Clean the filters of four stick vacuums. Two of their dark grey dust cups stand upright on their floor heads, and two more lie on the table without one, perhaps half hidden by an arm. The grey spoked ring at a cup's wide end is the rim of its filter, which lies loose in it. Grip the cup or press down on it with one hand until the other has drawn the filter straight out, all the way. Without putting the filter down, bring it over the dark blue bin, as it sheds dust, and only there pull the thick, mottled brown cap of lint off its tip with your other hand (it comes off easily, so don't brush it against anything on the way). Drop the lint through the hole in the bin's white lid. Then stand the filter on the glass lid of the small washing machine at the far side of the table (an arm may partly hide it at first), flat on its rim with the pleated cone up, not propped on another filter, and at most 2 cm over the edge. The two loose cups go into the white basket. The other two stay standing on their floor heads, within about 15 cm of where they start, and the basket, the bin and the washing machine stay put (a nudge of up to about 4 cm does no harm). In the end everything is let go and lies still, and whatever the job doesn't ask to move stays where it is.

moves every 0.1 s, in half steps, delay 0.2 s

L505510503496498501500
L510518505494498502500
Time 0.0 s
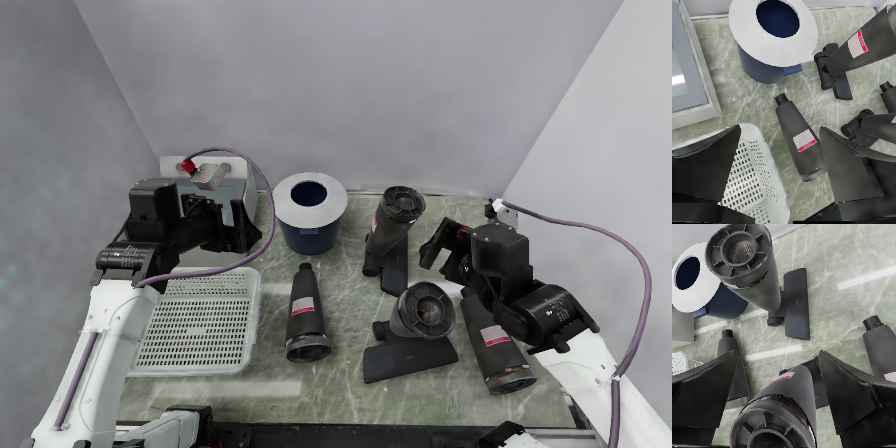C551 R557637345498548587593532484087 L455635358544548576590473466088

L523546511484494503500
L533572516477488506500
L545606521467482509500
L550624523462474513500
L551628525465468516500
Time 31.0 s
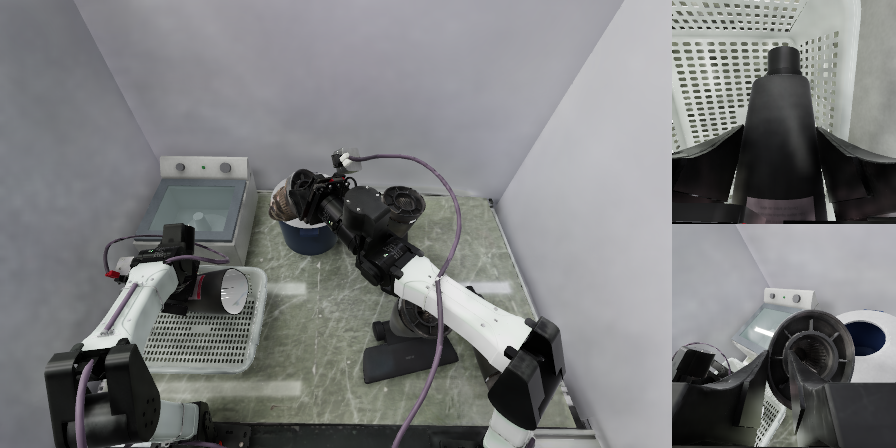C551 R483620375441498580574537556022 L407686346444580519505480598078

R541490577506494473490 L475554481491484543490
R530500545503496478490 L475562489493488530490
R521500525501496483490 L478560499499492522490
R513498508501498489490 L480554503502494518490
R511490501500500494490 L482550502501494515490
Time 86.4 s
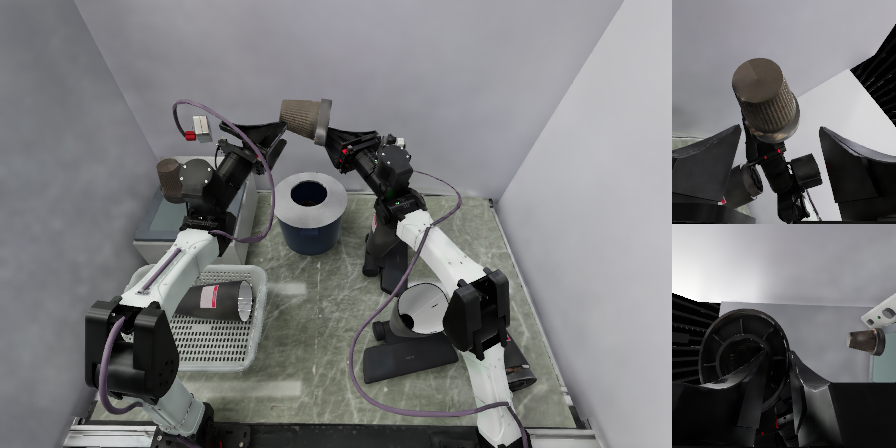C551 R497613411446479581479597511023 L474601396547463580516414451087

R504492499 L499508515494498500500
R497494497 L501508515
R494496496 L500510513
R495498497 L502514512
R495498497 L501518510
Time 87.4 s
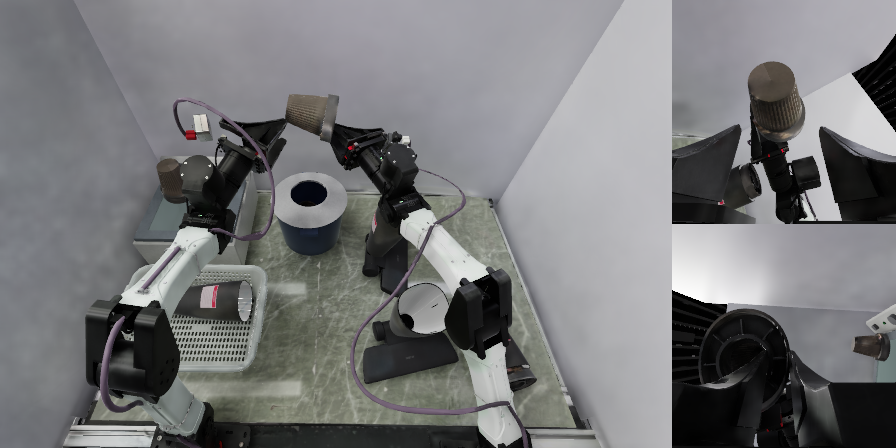C551 R500611412447476581477596513023 L474602398546466582516412454087

hold
L501496497
L501496497
hold
hold
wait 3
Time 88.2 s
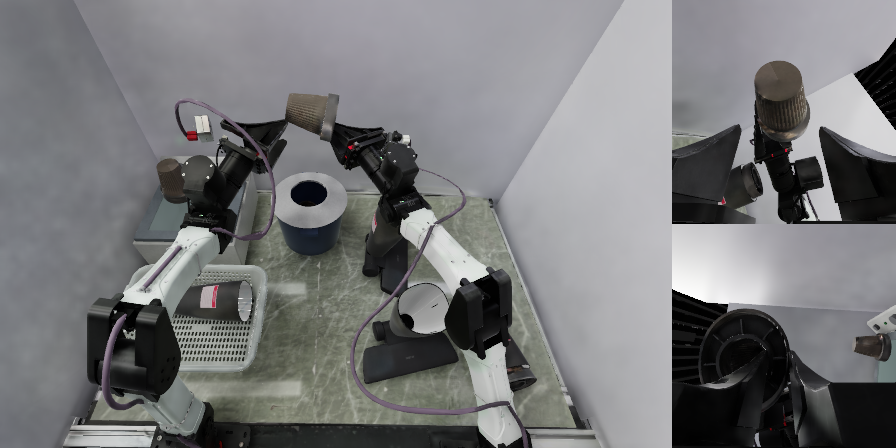C551 R500611412447476581477596514023 L474603398546466582516412455087

hold
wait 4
L500496506
L503496514502504499500
L509492533499506498500
L517498549497508499500
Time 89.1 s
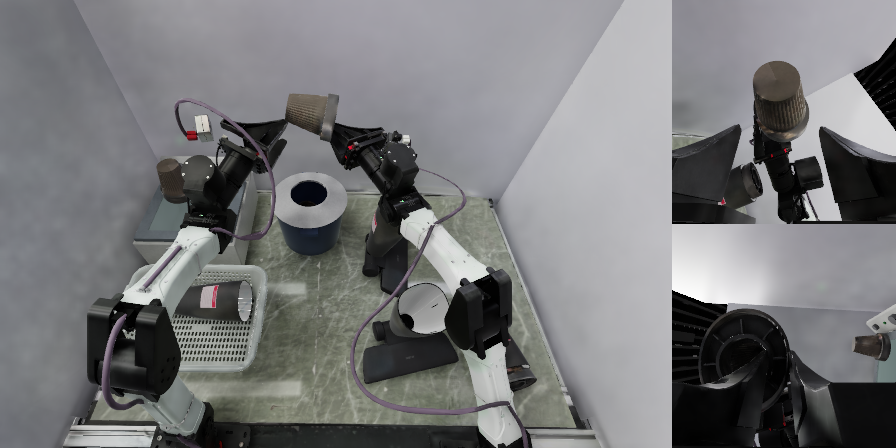C551 R500611412447476582477596513023 L474601398546465582516413453087

L526502559496508499500
L533504559492508501500
L532504550490508501500
L534504543490506501500
L527512531490506501500
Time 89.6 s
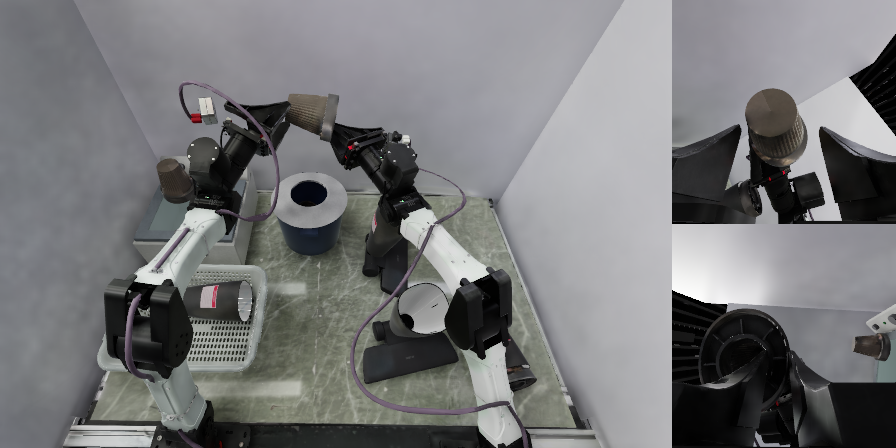C551 R500611412447476582477596513023 L476597407546462580515414451087

L521520525489504499500
L511526520489502499500
L507526515491502499500
L506522511492502501500
L505518509494502500500
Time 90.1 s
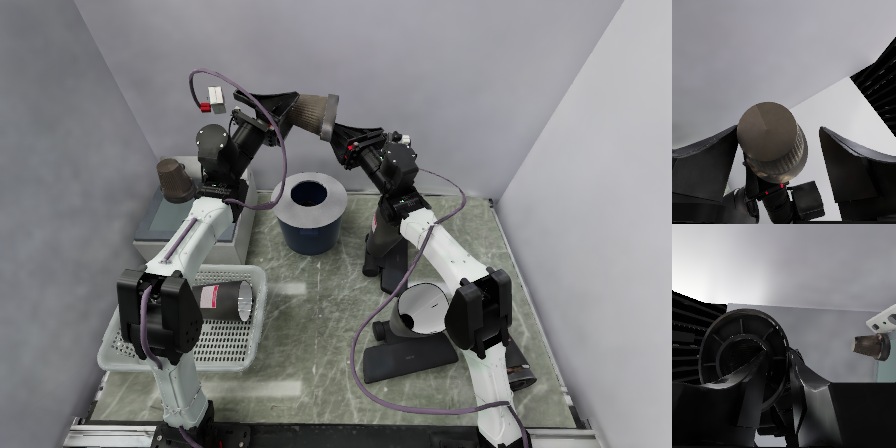C551 R500611412447476582477596513023 L480595411548463580514414451087

L505518509494502500500
L505518509494502500500
L505516509494502500460
L504512507496502499460
L503506503497502499460
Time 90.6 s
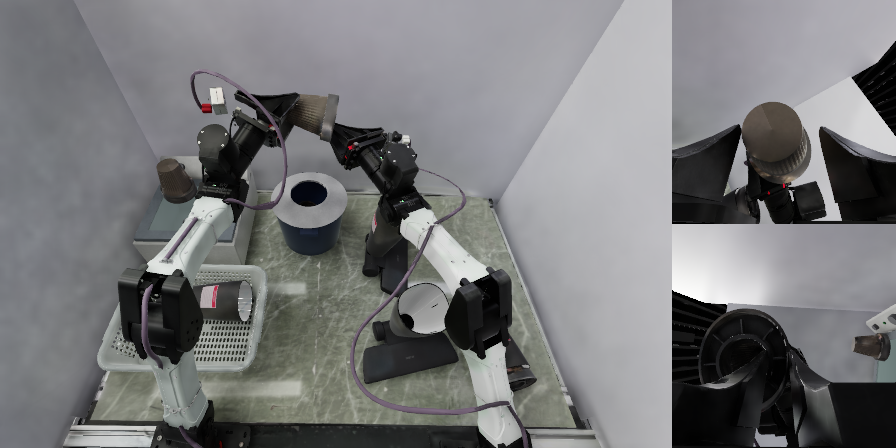C551 R500611412447476582477596513023 L480596412548464580514413453082

L502500499500500500479
L501500497500500500479
L501500497500500500479
R499498498502500499540
R499498498502500499540
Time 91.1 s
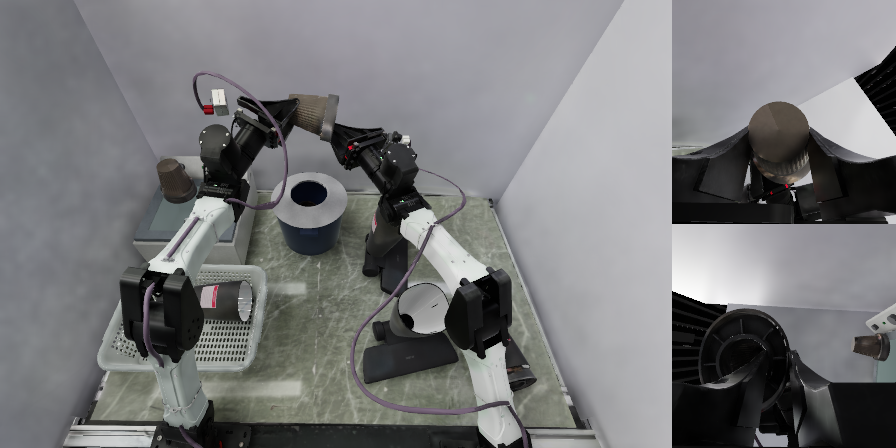C551 R500611413447477582477596513023 L480598413548465581514412454057

R499498498502500499538
R501498497502500499505
hold
hold
hold
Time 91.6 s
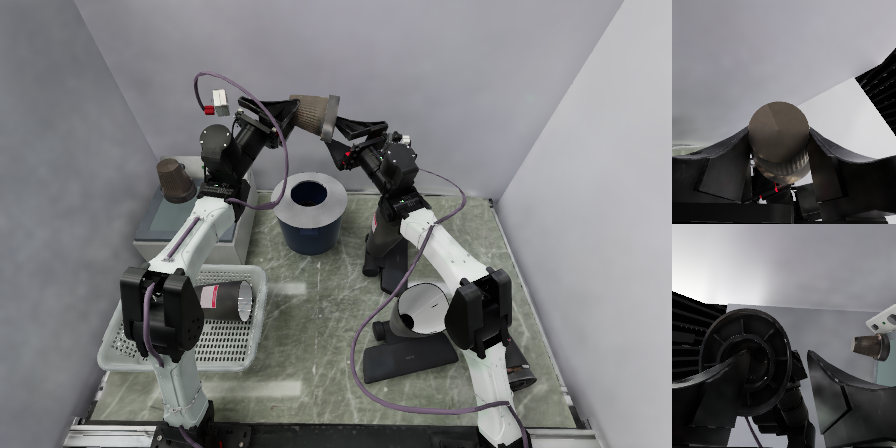C551 R500611412447476582477596513062 L480598413548466581514412455057

R509502495 L485496499
R516506492 L473492501
R544516479 L443496507500496506490
R568520462 L421500510498494511490
R590496448505504490500 L393518521494482527490
R600458439516506484500 L382532525493472542490
